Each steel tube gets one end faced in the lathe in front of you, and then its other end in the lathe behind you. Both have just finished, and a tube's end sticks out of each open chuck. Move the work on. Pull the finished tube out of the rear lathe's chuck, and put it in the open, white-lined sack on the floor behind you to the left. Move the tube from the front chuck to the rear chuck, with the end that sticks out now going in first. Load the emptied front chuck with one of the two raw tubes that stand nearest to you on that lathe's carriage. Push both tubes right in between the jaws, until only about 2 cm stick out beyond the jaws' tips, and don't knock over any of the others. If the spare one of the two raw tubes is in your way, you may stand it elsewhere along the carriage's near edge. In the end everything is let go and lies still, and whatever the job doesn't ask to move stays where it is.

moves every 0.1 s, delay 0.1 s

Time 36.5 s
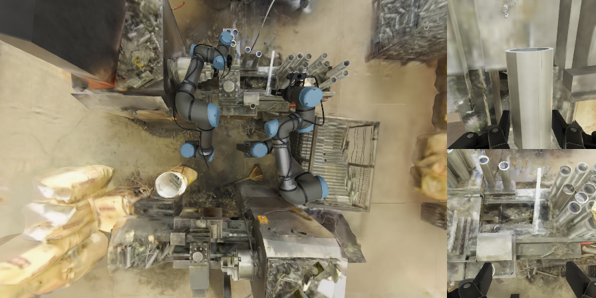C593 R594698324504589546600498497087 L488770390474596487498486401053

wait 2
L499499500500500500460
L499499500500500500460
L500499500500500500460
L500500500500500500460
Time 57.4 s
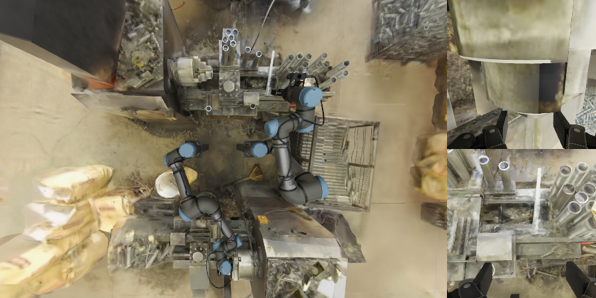C593 R594698324504589546600498497087 L491765000481574435497434425063

L492456537499500500518
L495463531499500500506
L497473522
L498486509
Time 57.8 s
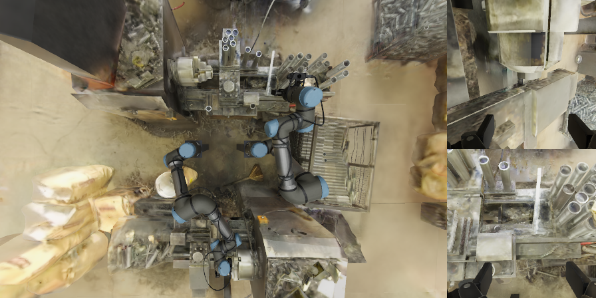C593 R594698324504589546600498497087 L489752000480573435497433426087

L499494505
L500498500
hold
L500498500
L500498500
L500498500
L500498500
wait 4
R495501500499498499500
R491503501498496498500
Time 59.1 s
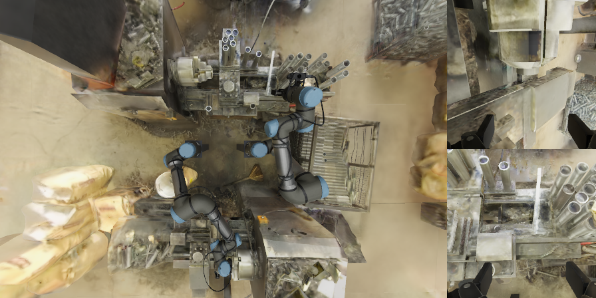C593 R594698324504589546600498497087 L488749000479573435497433426087

R479506501496490496500
R471508501495487494500
R456511500492480490500
R448513499491476487500
